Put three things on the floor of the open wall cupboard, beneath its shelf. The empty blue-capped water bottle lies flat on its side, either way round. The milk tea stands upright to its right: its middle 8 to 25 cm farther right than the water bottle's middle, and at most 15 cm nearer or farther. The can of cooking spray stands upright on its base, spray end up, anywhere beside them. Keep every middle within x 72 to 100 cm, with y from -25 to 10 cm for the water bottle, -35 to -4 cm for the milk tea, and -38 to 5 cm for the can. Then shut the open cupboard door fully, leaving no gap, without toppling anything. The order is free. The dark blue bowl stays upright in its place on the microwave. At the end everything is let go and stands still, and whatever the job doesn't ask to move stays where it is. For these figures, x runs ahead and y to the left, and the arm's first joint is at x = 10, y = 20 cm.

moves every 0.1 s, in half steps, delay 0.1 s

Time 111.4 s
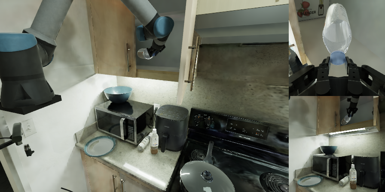C518 R515506509480554582589475538030

R499568583506488485490
R498566544503494492490
R499558524
R497542506
R497532504
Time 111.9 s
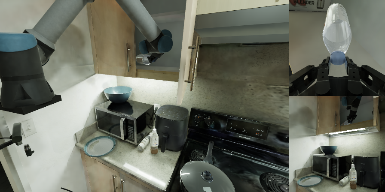C518 R516518519480553583585468541030

R498520502
R498516502
R498512502
R498510502
R498506502
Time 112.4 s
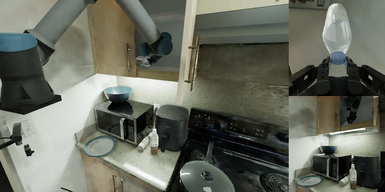C518 R515520520480553582585468541030

hold
hold
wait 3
R500500500500500498522
R500500500500500498522
R500500500500500500522
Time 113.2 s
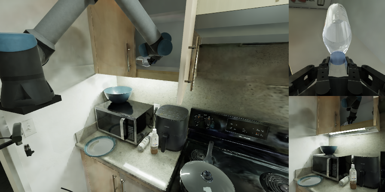C518 R515520520480553582585467541037

R500502500500500500515
hold
hold
hold
hold
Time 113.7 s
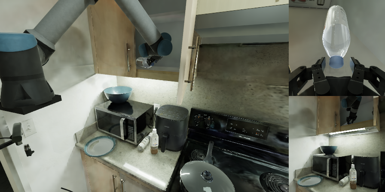C518 R515520520480553582585468541052

R501494490
R505488480
R510472457
R515458439
R510462415500508500500
R503474404500516498500
R488504395500528498533
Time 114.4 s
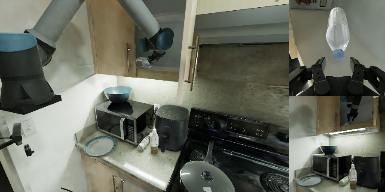C518 R516516505483553583587469538052

R481524394498536498533
R474552399498542500532
R475564408498542500519
R478584424498542502507
R481596437497542506500
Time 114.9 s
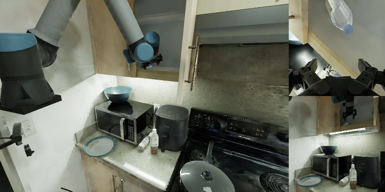C518 R511527484508554583594468512085

R483614451497542508500
R483624459497540508500
R484636468499540508500
R484640473499540508500
R483646475503542506500
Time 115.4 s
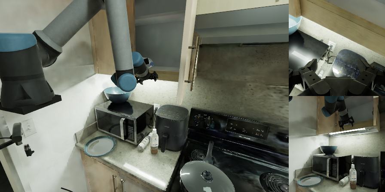C518 R507556475531557576595474481085

R483646477503542505500
R481652477505544505500
R479650479506544503500
R479652479510544501500
R479650477512544498500
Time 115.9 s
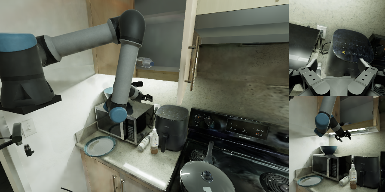C518 R502593470555554563582479447085

R477652475516544498500
R475650474517544496500
R475650474521544497500
R475648474521542495500
R479646475525542495500
